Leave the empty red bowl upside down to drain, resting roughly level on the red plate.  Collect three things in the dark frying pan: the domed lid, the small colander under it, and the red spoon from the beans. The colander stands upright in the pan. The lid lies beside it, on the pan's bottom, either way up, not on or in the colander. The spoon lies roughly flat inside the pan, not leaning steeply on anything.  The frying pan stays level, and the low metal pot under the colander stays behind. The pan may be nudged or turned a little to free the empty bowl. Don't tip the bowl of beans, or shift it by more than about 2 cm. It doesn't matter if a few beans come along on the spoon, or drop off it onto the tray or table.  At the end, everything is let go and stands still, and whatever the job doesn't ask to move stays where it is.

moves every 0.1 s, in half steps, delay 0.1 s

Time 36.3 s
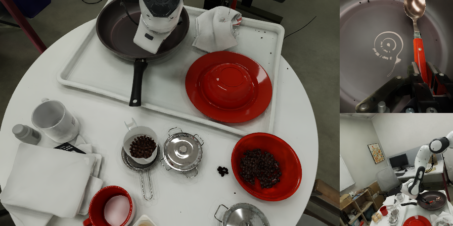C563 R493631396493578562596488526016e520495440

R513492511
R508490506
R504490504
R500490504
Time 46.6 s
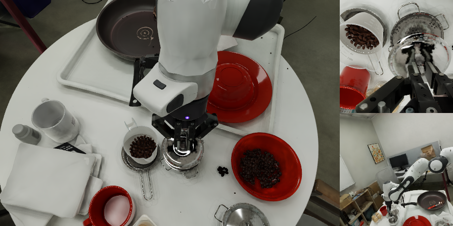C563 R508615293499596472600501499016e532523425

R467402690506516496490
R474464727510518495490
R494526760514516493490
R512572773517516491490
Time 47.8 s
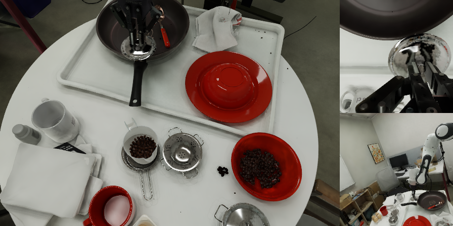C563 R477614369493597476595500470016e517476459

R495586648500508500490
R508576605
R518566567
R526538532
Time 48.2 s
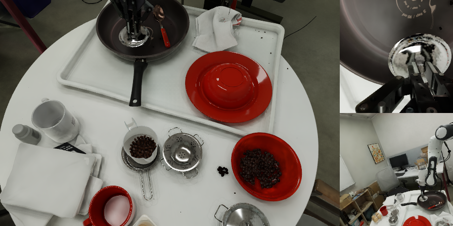C563 R473625387491597478593500464016e514477462

R529514510496496500490
R530498502496494502490
R528490498496494502490
R528490500
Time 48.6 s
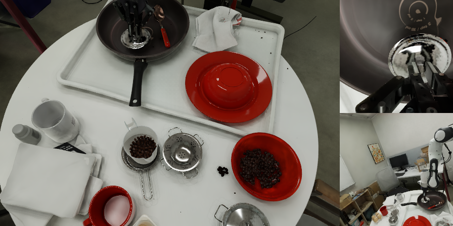C563 R473630390491597477593500464016e512480461

R526490504
R524492505
R520492507
R512490507
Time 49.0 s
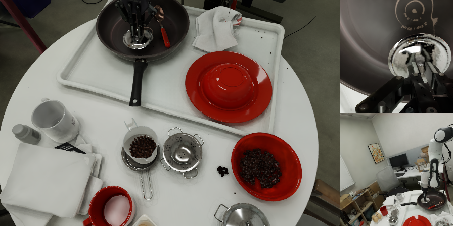C563 R475630389491597476594500467016e512480461

R506490504
R502490502
R500494500
hold
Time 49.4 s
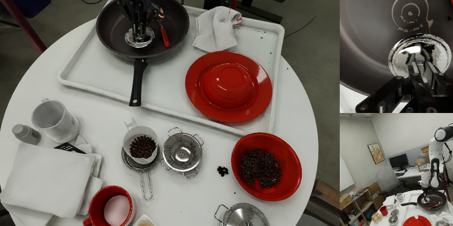C563 R476628390491596475594500466016e513479461

hold
hold
R500504500
R500504500
R500504500
R500504500
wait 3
R500518500
R500534500
R498550498
R494562496
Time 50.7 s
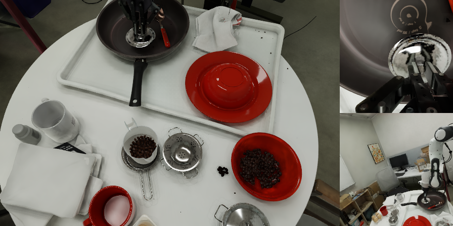C563 R477630391492597476594499466016e512479461

R489558489
R487550485
R485534483
R483520483
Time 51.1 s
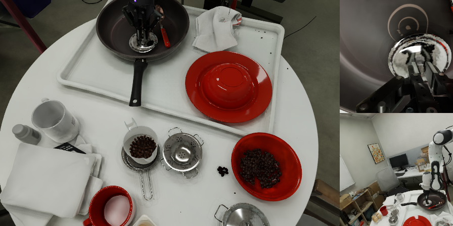C563 R478637392493597477594499466016e510484458

R483510483
R485504485
R485504485498500504520
R489504489498500504520
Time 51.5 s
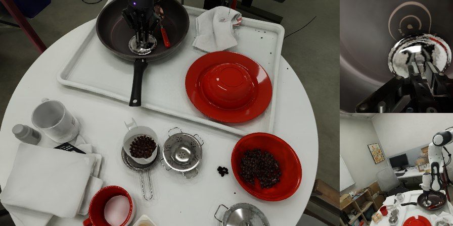C563 R477638391493597477594499466016e510485457

R492504492500500502520
R498504496500500500511
hold
hold
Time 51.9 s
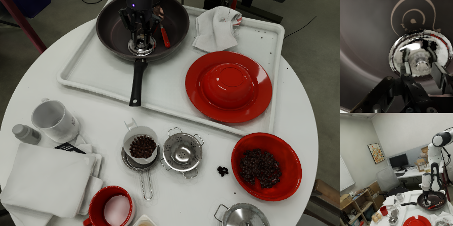C563 R476639390491597476594500467036e510486456

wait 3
R502468504
R502438504
R516410467500514492500
R532388432503524482500
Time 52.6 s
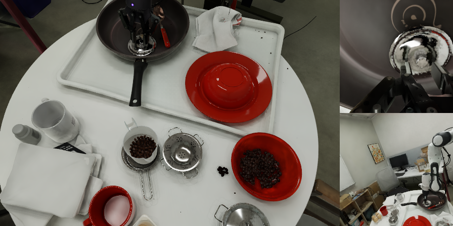C563 R475636388491596475594500466036e511485457

R550396393506538472508
R560410361506544466508
R563434344506550462507
R562454335506552460500
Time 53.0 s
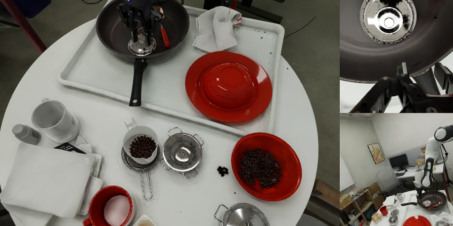C563 R482621369499597476583487446044e515480457

R560472329506554458500
R559488323506554458500
R557504319505554458500
R557516315505552458500
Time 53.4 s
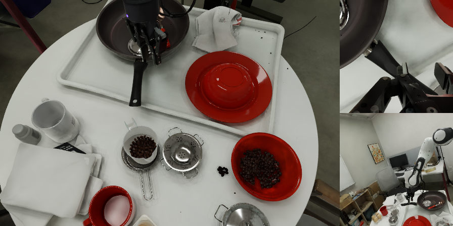C563 R490615347509597477565476428044e518484450

R553528321504548460500
R548536327504544464500
R534536362504532472500
R522532395503524478500
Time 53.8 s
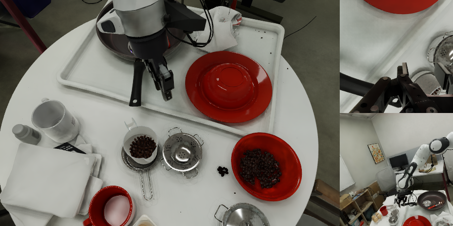C563 R499617320521594474539467414044e520500438

R508522436503514486500
R500512464503508490500
R497504482502504494500
R500498492502502494500
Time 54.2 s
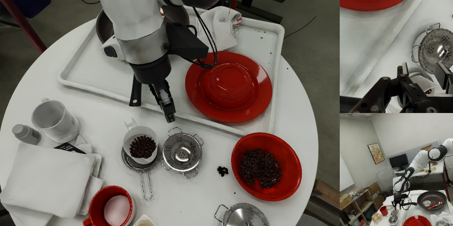C563 R500621313523593472532466412044e521509433

R506496496
R508496498502500494500
R508498498
R504500500
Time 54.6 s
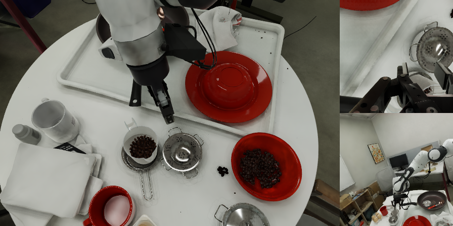C563 R500620312524593472531466411044e521510432

hold
hold
hold
hold
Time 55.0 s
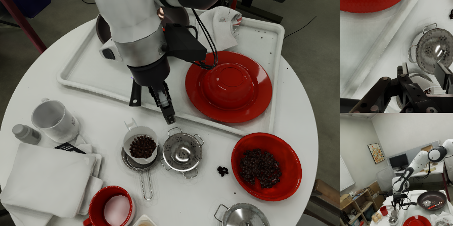C563 R501620312525593473530466411044e521511432

hold
hold
hold
R504518494
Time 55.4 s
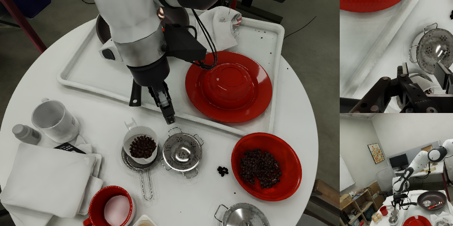C563 R500620312525593473531466411044e521511432

R511536489
R517562479
R522582471
R520586465
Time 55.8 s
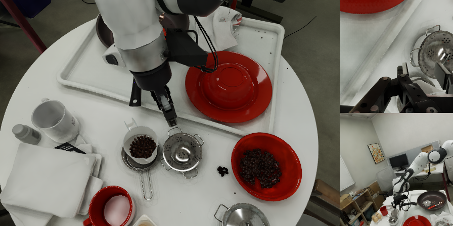C563 R503626312526593474531466411044e522516431

R516584465
R510566467
R504550472
R495528478
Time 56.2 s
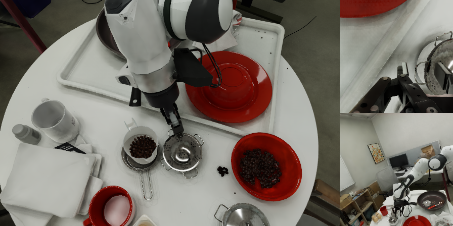C563 R506637309526593474531466411044e525525428

R491512483
R491502489
R492498494
R494498496
